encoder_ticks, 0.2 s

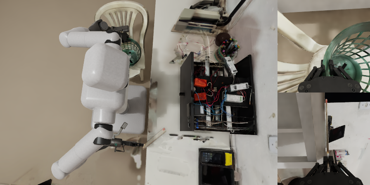R joints -61 39 -19 -105 -51 25 -63, 191 -298 5, 100 -5 -1, 0 -1 100, 4. L joints 70 9 -43 -92 -23 -14 -40, 41 510 -95, 73 6 -68, 0 -100 -8, 10. Camera 160 -211 1193, -1 22 -98, 100 6 0
1356,2494,1829,856,1466,2329,1329,4,2843,2150,1557,999,1788,1885,1596,10

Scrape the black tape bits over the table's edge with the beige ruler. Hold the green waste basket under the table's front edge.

1356,2494,1829,857,1467,2329,1330,0,2841,2150,1558,1001,1789,1884,1597,0
